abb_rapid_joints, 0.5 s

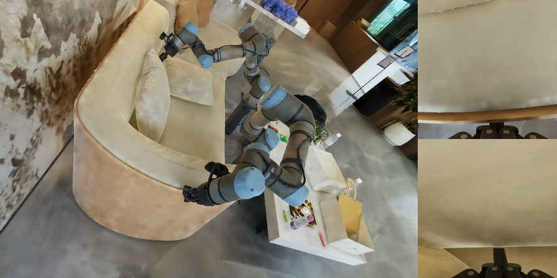R joints -57 -133 -67 -36 97 39, 795 105 582, 41 40 -82, 3 -91 -42, 0. L joints -22 -123 -59 -92 73 158, 458 879 646, 22 -20 -95, -97 -3 -22, 0. Camera 666 1246 1328, -25 -69 -68, -89 -10 44
T_ROB_R: MoveAbsJ [-56.6,-133.3,-67.0,-36.1,97.5,39.0], vmax, fine, tool0;
T_ROB_R: g_MoveTo 0.0;
T_ROB_L: MoveAbsJ [-22.1,-123.3,-59.2,-92.0,73.2,157.8], vmax, fine, tool0;
T_ROB_L: g_MoveTo 0.3;

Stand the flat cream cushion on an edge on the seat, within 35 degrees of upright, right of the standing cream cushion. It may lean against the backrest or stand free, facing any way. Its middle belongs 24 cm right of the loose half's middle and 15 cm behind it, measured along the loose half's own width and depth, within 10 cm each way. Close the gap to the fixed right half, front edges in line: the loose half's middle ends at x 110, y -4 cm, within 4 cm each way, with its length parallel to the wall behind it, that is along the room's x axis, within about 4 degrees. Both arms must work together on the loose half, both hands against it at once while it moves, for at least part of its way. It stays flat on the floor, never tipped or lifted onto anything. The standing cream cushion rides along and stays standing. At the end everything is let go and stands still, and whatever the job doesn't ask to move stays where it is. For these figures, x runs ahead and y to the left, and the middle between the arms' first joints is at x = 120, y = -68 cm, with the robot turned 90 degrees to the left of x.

T_ROB_R: MoveAbsJ [-57.6,-133.6,-66.3,-35.9,97.2,38.6], vmax, fine, tool0;
T_ROB_R: g_MoveTo 0.2;
T_ROB_L: MoveAbsJ [-23.1,-122.8,-59.5,-92.5,72.6,157.9], vmax, fine, tool0;
T_ROB_L: g_MoveTo 0.0;
